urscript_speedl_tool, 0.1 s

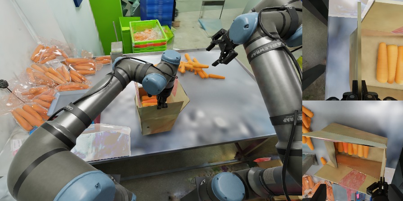R 269 375 570, -45 87 18, 12 26 -96, 88. L 37 611 468, -14 99 -1, -20 -2 98, 6. Camera 935, -1 77 64, 100 1 0

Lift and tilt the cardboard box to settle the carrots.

speedl(in_tool([0.000, 0.000, 0.000, 0.00, 0.00, 0.00]), a=5) # right
rq_move(1) # right
speedl(in_tool([-0.002, -0.028, 0.041, -0.13, 0.00, -0.03]), a=5) # left
rq_move(255) # left
